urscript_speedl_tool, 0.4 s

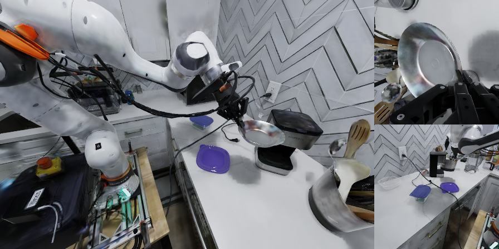R 191 250 353, 48 73 -48, -50 68 54, 3. Camera 515, -1 57 82, 100 2 0

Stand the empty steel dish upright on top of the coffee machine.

speedl(in_tool([-0.150, -0.096, -0.016, 0.02, -0.30, -0.33]), a=5)
rq_move(255)
